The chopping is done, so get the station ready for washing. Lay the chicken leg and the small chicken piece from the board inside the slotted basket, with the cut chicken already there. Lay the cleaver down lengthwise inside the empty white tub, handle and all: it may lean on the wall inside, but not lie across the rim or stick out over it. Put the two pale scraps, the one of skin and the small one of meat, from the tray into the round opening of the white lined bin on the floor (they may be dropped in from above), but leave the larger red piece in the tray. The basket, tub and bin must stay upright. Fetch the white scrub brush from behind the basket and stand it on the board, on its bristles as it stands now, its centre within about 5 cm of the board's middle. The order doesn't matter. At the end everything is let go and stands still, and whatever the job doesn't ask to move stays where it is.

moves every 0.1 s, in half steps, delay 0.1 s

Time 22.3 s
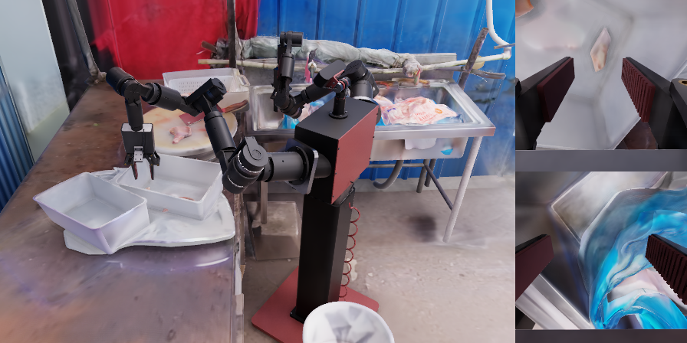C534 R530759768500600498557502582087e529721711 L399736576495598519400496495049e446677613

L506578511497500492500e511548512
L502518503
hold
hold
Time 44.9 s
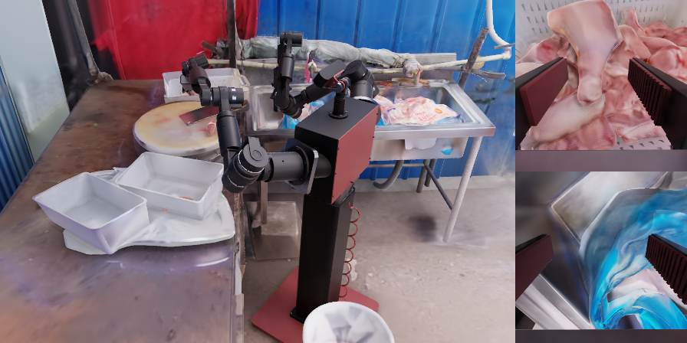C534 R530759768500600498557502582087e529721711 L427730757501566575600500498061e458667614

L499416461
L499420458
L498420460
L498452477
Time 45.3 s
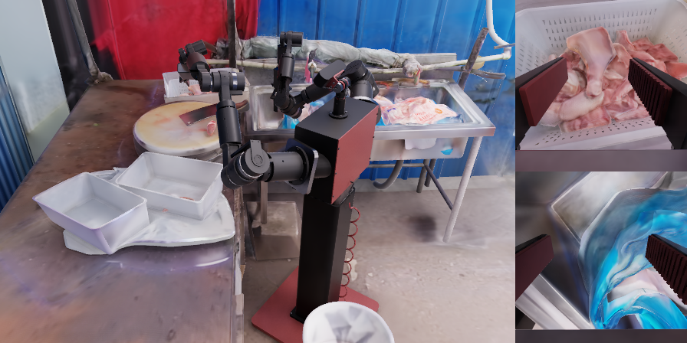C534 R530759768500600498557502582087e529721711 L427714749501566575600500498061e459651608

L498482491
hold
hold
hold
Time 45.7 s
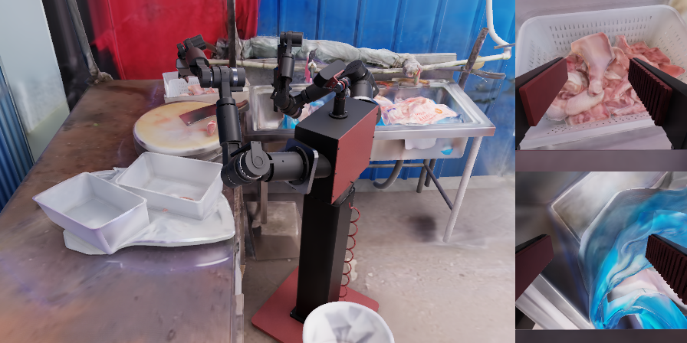C534 R530759768500600498557502582087e529721711 L426710747501566576600500498061e460647605

hold
L501500494e506494498
L505494479495502504500e513478490
L510484456490502507500e523460478
L516474431487504510500e535440464
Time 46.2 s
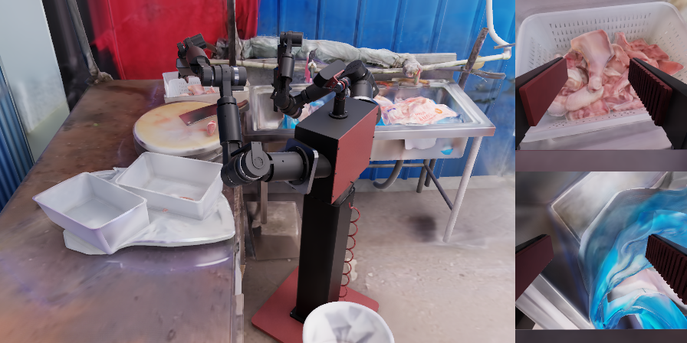C534 R530759768500600498557502582087e529721711 L427709744501567574600501498061e462644603

L518464407486504511500e548426450
L516456384483504510500e556420438
L518452363480502510500e564418425
L519452344480500507500e571418411
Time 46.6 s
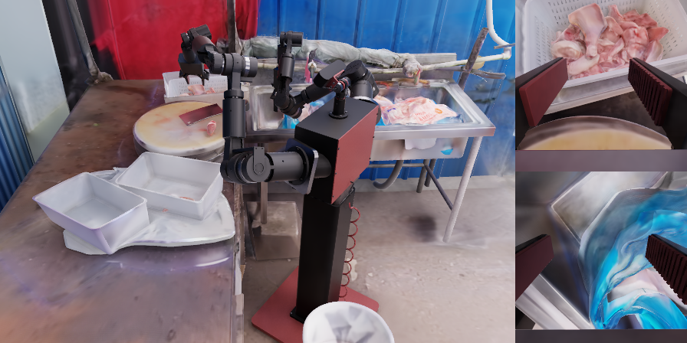C534 R530759768500600498557502582087e529721711 L431703723498576565599508494061e472630593

L523454329482500506500e574424398
L527458318484500502500e578432390
L535464315484498499500e579444385
L543472319488496497500e575458383
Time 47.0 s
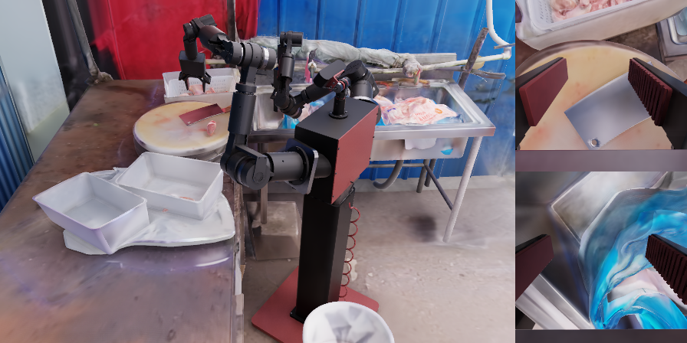C534 R530759768500600498557502582087e529721711 L435696688496584554599511492061e486615573

L548482330491500494500e570470383
L552492345493500490500e562482392
L551498368496498491500e554492405
L548502393498500491500e545498420
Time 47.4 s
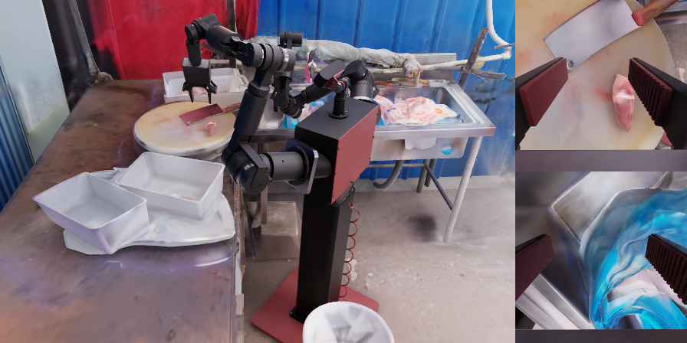C534 R530759768500600498557502582087e529721711 L445694654499588548600505492061e499610552

L537504423500500493500e530502440
L523502453e517502465
L509500481e507500485
L502500496
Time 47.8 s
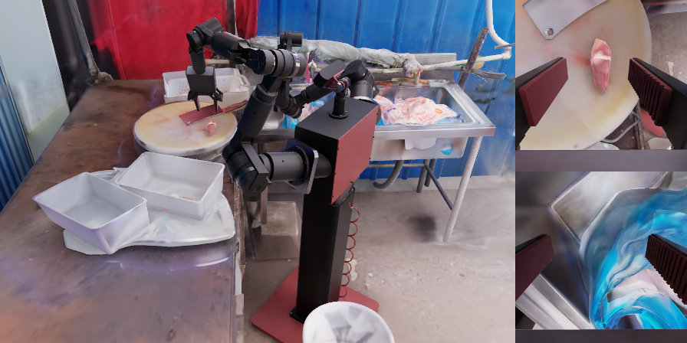C534 R530759768500600498557502582087e529721711 L451694640503588547600501492061e505609541

hold
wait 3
L501546524494504499500e485498536
L504636562486508501500e462502600
L508666561480508500500e460506614
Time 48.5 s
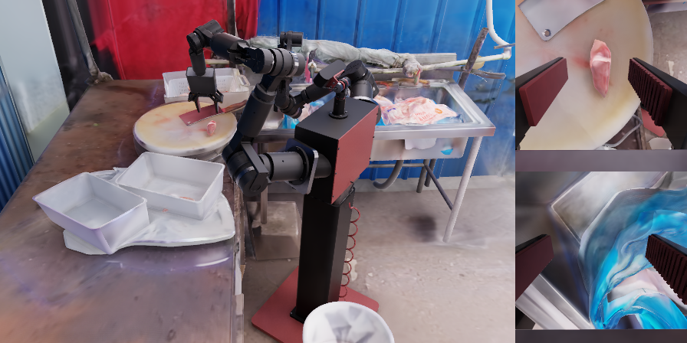C534 R530759768500600498557502582087e529721711 L451701644503589545599501490061e504609544

L509598526487504500500e477506567
L504526505
hold
hold
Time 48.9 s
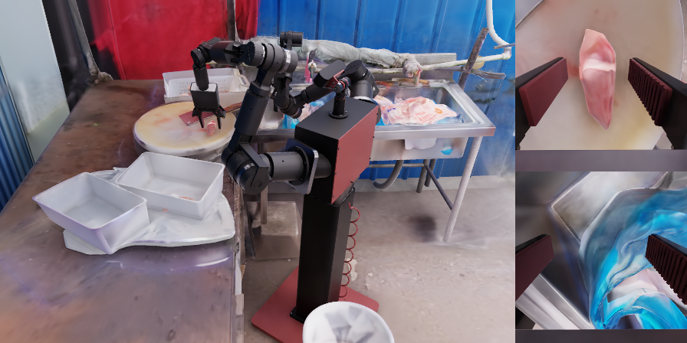C534 R530759768500600498557502582087e529721711 L453718650505592539599500487061e499610556

hold
L500500500500502500460
L500500500500502500460
L495458521500500500460
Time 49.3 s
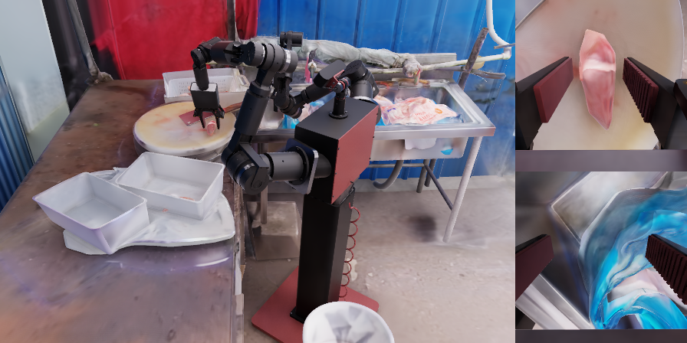C534 R530759768500600498557502582087e529721711 L453718650505592539599500487041e499610557

L491416539500500500469
L488396548501502502472
L488396548500502500472
L493440530500500500472
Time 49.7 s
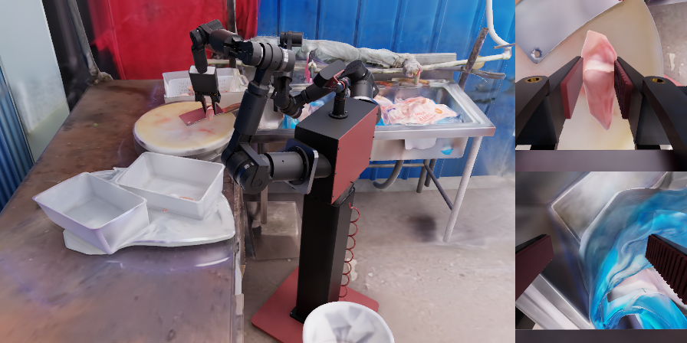C534 R530759768500600498557502582087e529721711 L452699658505592539599500486028e497611559

L497484510
hold
hold
hold
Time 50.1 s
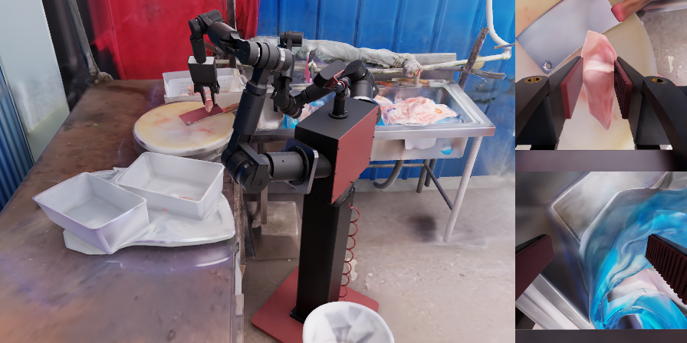C534 R530759768500600498557502582087e529721711 L451696660505592539599500487028e496611561

hold
L496500508e495500504
L488504534501500504490e487504522
L478508571500500510490e478512544
L474514606502500513490e464520566
L477518637505502514490e456530582
